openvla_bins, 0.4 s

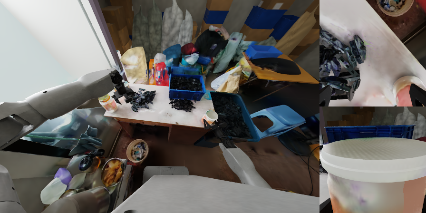R 401 100 728, -33 -81 48, 94 -28 19, 82. L -253 -47 679, 0 59 81, -78 50 -36, 90. Camera 715, -1 -57 -82

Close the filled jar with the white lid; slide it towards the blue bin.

128 129 129 127 129 128 255 128 128 128 128 128 128 255
